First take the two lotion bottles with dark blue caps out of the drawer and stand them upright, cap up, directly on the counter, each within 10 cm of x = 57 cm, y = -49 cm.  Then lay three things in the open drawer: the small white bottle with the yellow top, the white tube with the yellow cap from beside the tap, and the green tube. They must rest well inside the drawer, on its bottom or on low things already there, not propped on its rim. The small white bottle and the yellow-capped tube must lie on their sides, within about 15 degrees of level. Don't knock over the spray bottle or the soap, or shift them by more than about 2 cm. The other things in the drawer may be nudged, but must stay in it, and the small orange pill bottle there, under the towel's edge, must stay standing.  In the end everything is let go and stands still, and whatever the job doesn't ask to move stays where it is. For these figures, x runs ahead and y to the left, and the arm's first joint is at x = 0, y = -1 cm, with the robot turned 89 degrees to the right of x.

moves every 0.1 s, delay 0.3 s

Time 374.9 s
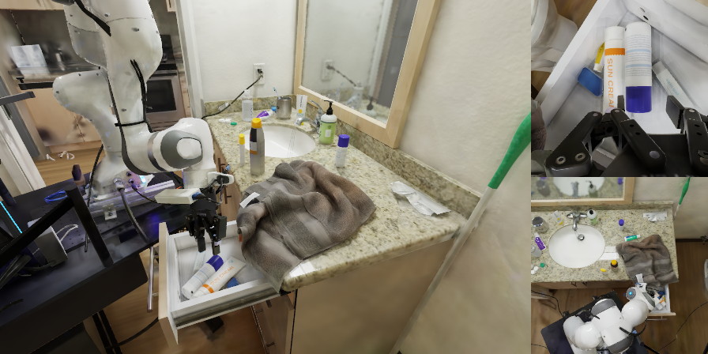C531 R458631368511588455419535548053e406477419

R505513488
R504508491
R503503492
R502500494
R501498495
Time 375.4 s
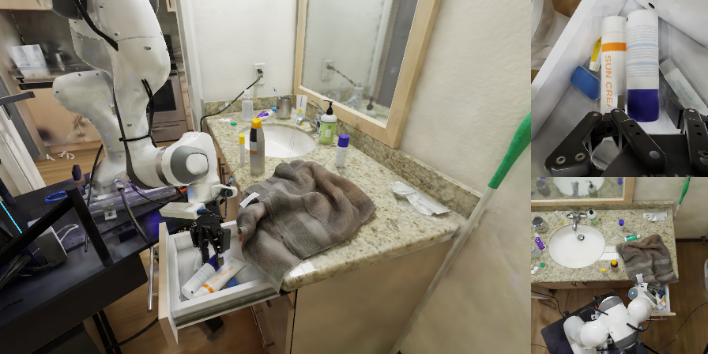C531 R460638366511589455419534548053e410482415

R500498495498500500460
R499498495498500500460
R499498496498500500460
R500498497499500500460
R500499498499500500463
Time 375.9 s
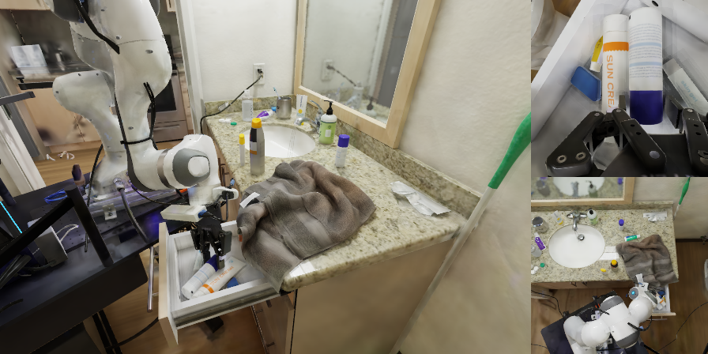C531 R460639365511588455419535548046e411483414

R500499499499500500463
R500499500499500500463
hold
hold
hold
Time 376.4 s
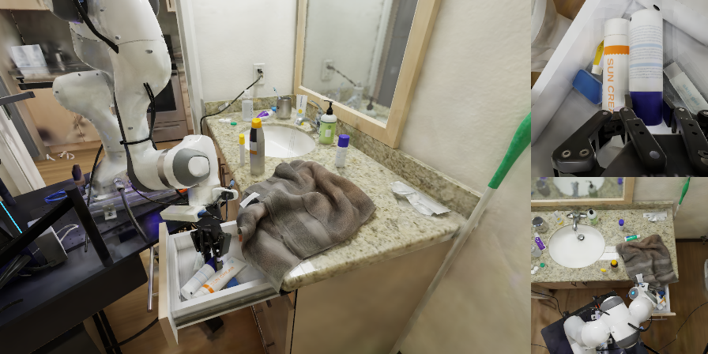C531 R460639364511588453419535547038e411483414

hold
R499493501
R498487502
R497475502
R496462503
R495445504
R494431505
R493420507
R492414509
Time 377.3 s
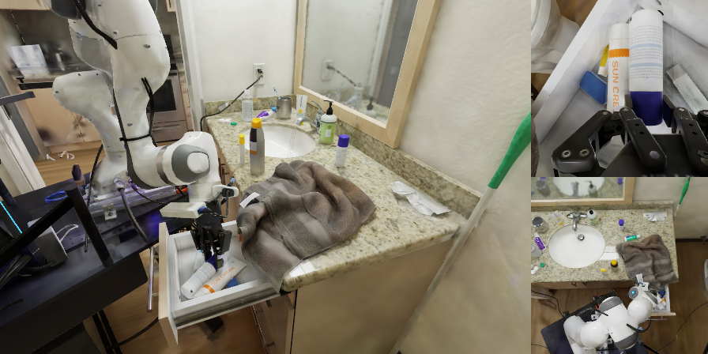C531 R461633363511587452420536547038e407479417

R492434511
R491458512
R490480512
R492493509
R495497507
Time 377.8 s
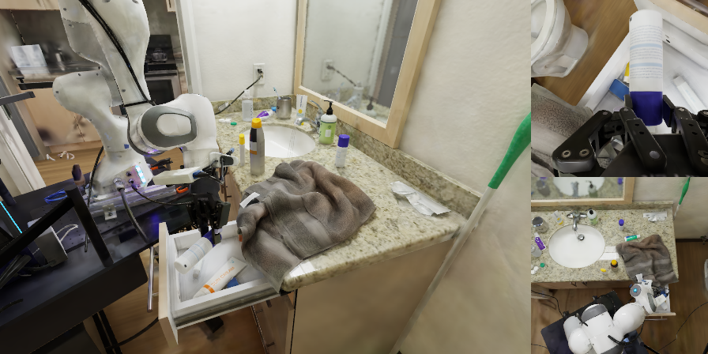C531 R462611362511587452420536547038e397468427

R497496505
R499494504
R500494503
R501495502
R500498501
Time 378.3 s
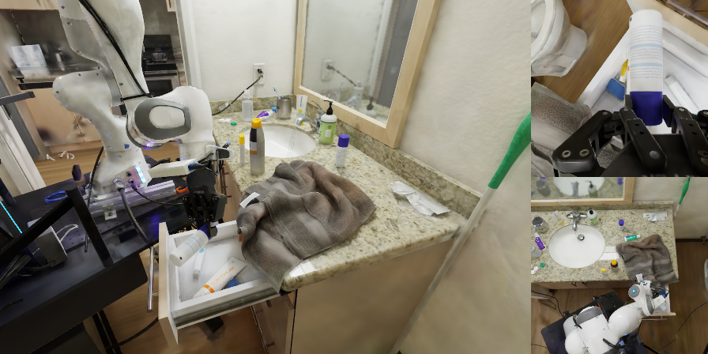C531 R459609364510587452419535547038e393466431

hold
hold
hold
hold
hold
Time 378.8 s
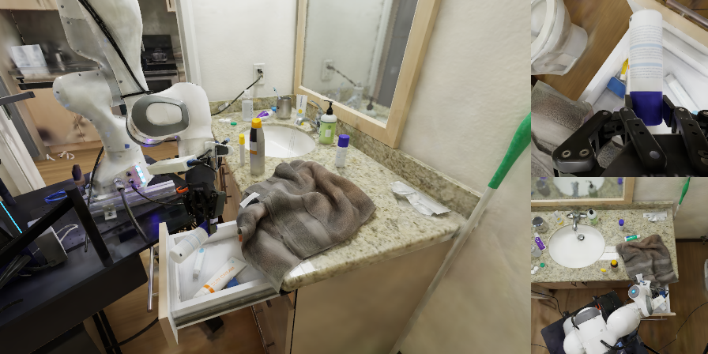C531 R459607365511588453419536547038e392465432

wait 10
R509491510499503498490
R518480520498507495490
R528467533497512492490
R531456541495515490490
R530449547493518489490
R527445551492520487490
R525444551493520486490
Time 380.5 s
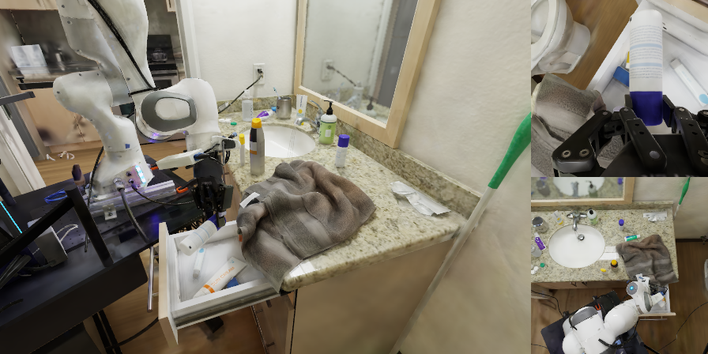C531 R468602372514587452426541553038e391464437

R524444551493520484490
R523445549494520483490
R523446548494520482490
R524447547495520481490
R527447545495520480490
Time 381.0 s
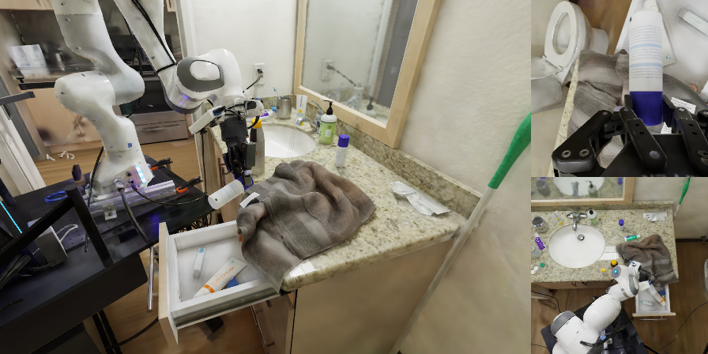C531 R483586390519581444445556563038e385460448

R526454540496518481490
R524462535497516482490
R520470529497514484490
R520478528498513483490
R522483530498513482490
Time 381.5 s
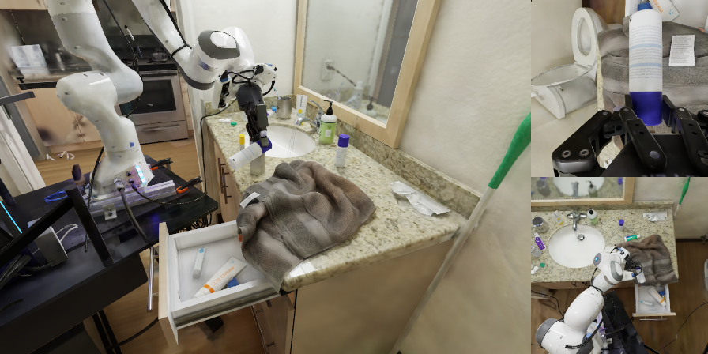C531 R496568411527572436478569569038e379459457

R521487526498511485490
R524492526498510484490
R528497527498510482490
R525499522498509484490
R527502525499509483490
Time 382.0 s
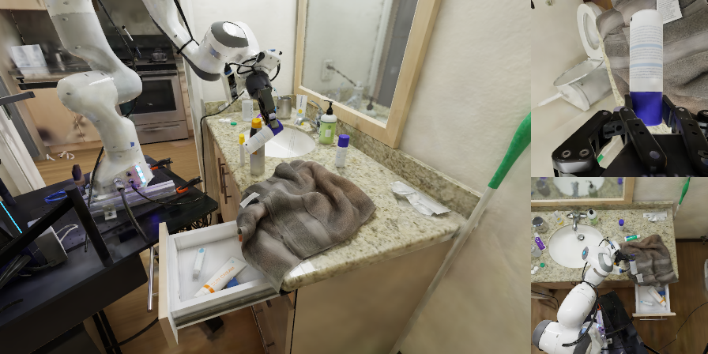C531 R503562423532567434500570571038e380459459

R530502528499509481490
R527500523499508484490
R528501526500508483490
R531501528501508481490
R526500522500507483490
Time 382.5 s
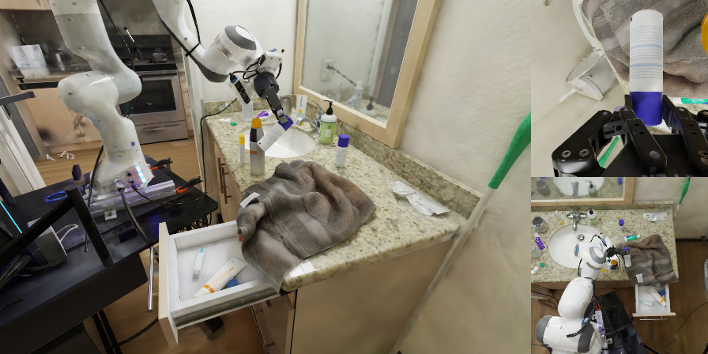C531 R513563436540560431524566572038e388461458

R528501525501507482490
R530501528502507480490
R526499522501506483490
R527502525502505481490
R530503528503505479490
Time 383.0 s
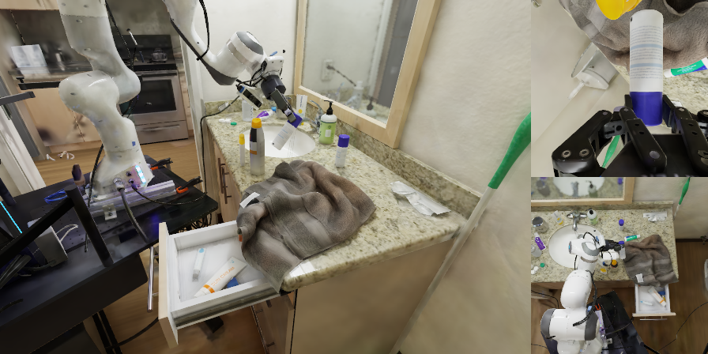C531 R520565445546555430541556572038e396463458

R525502522503505483490
R526506525504505482490
R529509527505505480490
R525507522503504483490
R526513525504503483490
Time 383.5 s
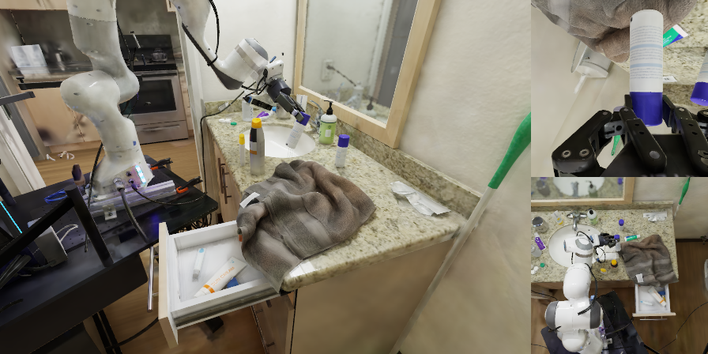C531 R529567456555548431557539572038e406467458

R527516526505503481490
R525514523505503483490
R525518523505503483490
R524518521505503484490
R521515516504502486490
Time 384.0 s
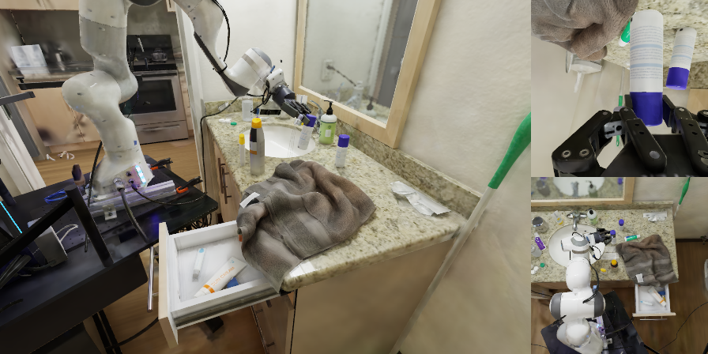C531 R537573466562541433566519573038e415473460

R518515513503502488490
R515513509501502490490
R513511507501502491490
R511510505500501493490
R509508503499501495490
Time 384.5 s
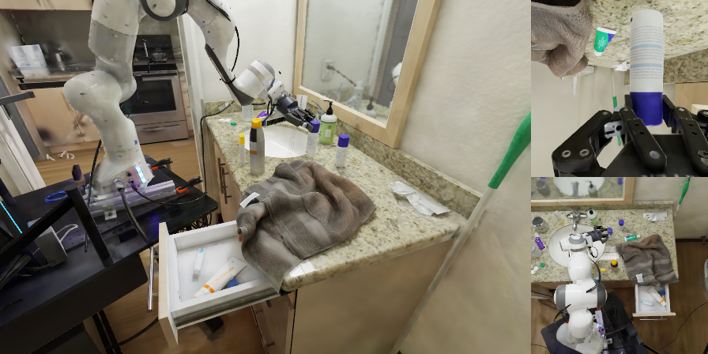C531 R542580473566537435569505572038e423479461

R507505501498501496490
R506502500498501496490
R505501500498500497490
R505502500497500497490
R504503500497500497490
